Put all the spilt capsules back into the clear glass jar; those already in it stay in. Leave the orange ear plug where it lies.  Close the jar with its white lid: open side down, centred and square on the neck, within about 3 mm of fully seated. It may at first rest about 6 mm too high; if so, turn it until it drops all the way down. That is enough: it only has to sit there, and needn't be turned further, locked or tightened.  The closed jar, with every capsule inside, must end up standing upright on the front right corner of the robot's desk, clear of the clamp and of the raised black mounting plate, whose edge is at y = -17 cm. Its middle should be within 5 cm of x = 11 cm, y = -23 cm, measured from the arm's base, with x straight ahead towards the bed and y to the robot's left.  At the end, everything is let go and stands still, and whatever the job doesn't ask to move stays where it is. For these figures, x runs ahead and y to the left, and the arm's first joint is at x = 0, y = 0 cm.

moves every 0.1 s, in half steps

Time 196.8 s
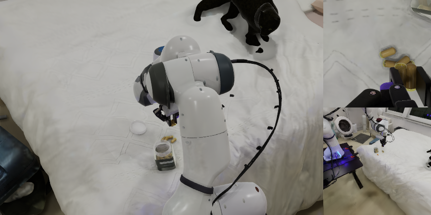C542 R512828590509599505411511455019e519693493

R478476392504498489490
R482474408504498491490
R481472412504498491490
R487472419504498491490
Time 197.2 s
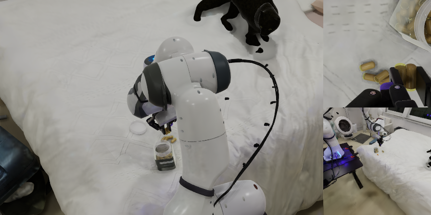C542 R506829581512599507413514452019e516689489

R492472424504500491490
R493474430504500493490
R497474437502502493490
R503472446503502495490
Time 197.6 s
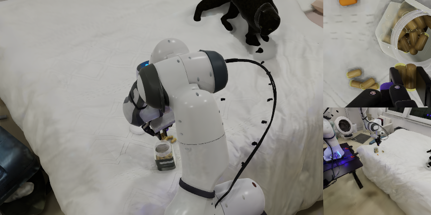C542 R502829574514599507415516450019e514686486

R505472452
R506472455503502495490
R506474455503502495490
R504474456503502495490
